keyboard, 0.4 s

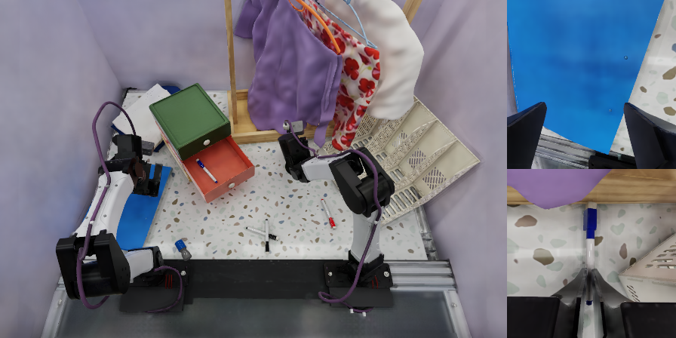R 191 947 597, 28 54 80, 92 -38 -7, 8. L -367 859 405, -27 89 36, 96 30 0, 86. Camera 968, 0 87 49, 100 0 0

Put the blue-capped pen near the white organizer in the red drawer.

R> a7 r22 s18 x8
